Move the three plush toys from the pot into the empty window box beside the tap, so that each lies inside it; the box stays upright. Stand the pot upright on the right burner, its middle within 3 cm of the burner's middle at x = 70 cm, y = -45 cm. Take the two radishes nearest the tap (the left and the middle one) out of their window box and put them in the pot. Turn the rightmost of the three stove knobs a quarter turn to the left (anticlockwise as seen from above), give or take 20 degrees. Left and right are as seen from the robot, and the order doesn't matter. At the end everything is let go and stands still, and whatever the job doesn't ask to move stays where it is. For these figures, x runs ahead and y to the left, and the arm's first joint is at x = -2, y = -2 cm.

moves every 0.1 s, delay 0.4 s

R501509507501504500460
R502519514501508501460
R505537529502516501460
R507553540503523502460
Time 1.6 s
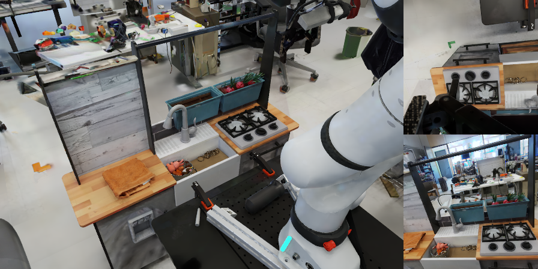C540 R575611472512599509411515456090e583525349

R509567550503528502461
R509575556503532503471
R510578561503534503480
R510577565503534503490
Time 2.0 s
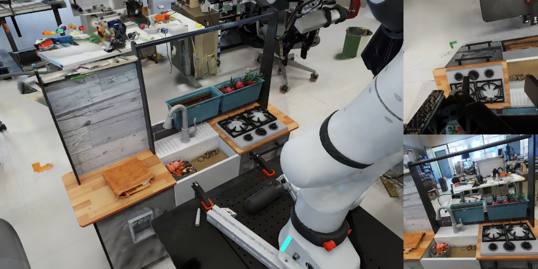C540 R576618478512599510407515467058e581525356

R511576567504535503500
R511576568504535503500
R511576569504535503500
R511577569504535502500
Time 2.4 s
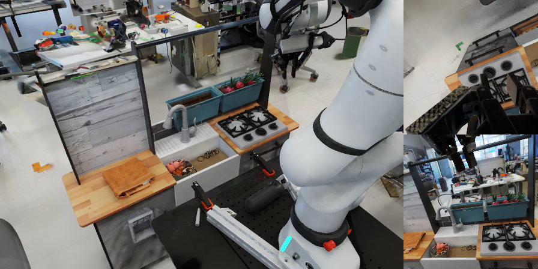C540 R578637490513599509401513493028e576525374

R511577570504535502500
R511578570505534502500
R512578570505534502500
R512579570505534502500
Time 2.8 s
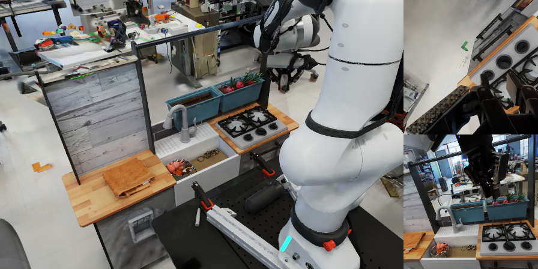C540 R581662508512599508406509532028e569536402

R512578568505533502500
R512578566505531502500
R511577558504526501500
R511576551503522501500
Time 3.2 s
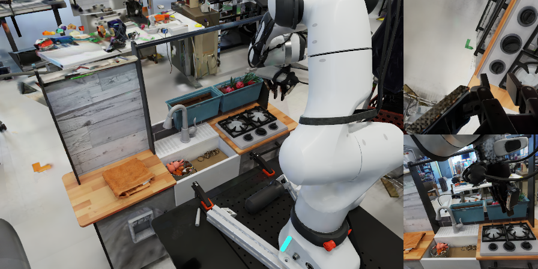C540 R583684525513599507421506562028e565554422

R509565538502516501500
R507554528501511501500
R504533519500507501500
R501516512499504501500
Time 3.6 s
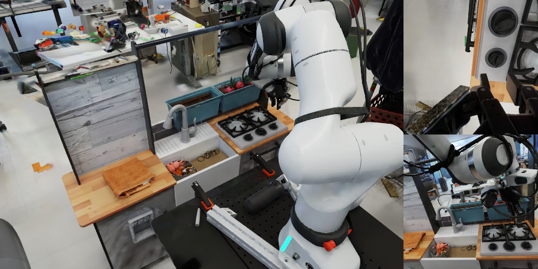C540 R586703538514599508439502579028e564573435

R500504508499503502500
R499499505499503502500
R500498502499503502500
R500500500498502501500
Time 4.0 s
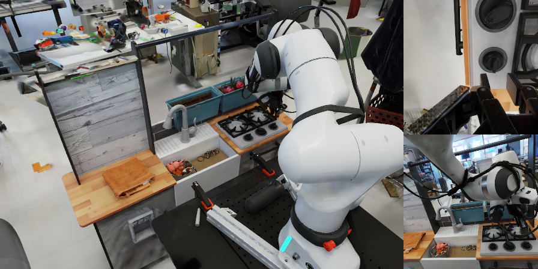C540 R588719545515598509447500585028e565591440

hold
R500502499
R500502499
hold
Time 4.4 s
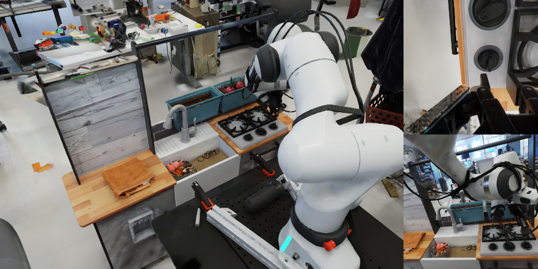C540 R588719547514599509448499585028e566593441

hold
hold
hold
hold
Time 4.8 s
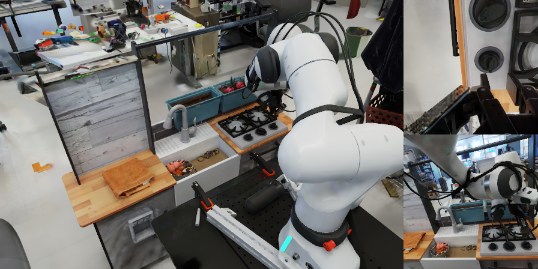C540 R587719547514599508449500586028e566594441

R501508502
R503517503
R504527505
R506533506
R506533506
R506531507
R504524507
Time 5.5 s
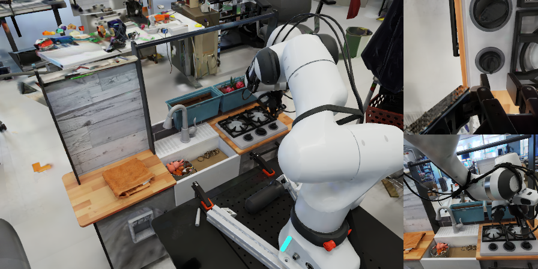C540 R588722547514599507449501586028e566597441

R502518507
R501510506
R500505505
R500502504501501502472
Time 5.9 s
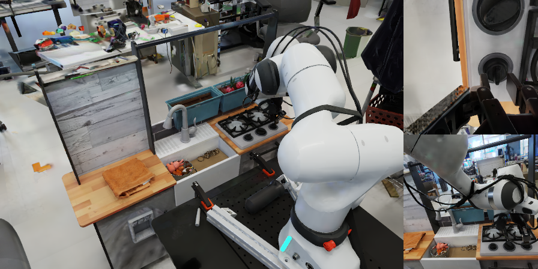C540 R590731547515599507449502586028e567605442

R500500503501501502472
R500500502500501502475
R500501501500500501485
R500501500500500501493
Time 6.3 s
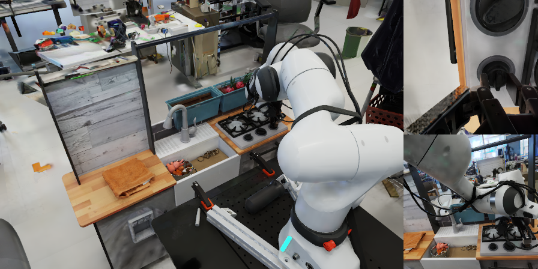C540 R590734548515599507449501586027e568609442

R500501500500500501493
R500501500500500501493
hold
hold
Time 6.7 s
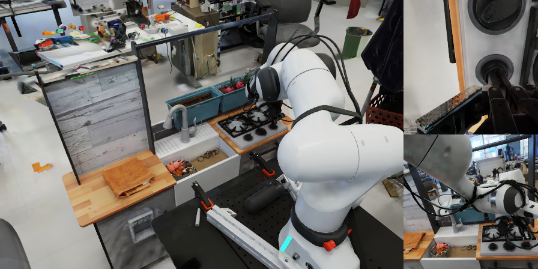C540 R590733548514599507449501586008e568609442

hold
hold
hold
hold
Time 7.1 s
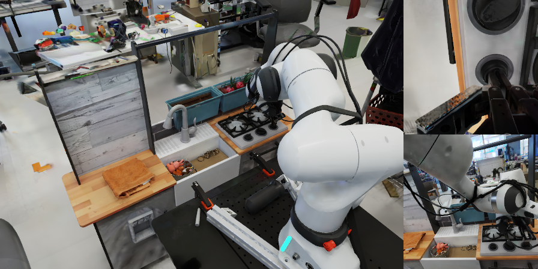C540 R590733548513599507450501586008e569609442

hold
R500501500500493499493
R500501500500486499493
R500501501499475498493
R500501501499467497493
R500501500499455496493
R500501500499446495493
R500501500500437494493
